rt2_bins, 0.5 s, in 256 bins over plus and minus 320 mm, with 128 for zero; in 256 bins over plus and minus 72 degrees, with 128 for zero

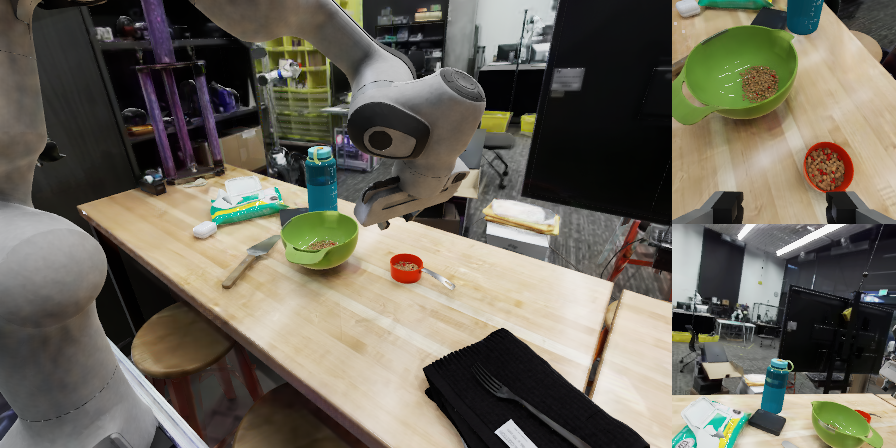R 511 -197 181, 20 41 -89, 91 -41 2, 46. Camera -32 -474 488, 70 55 -46, 60 -80 -4

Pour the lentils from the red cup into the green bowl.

0 145 110 105 138 125 153 101
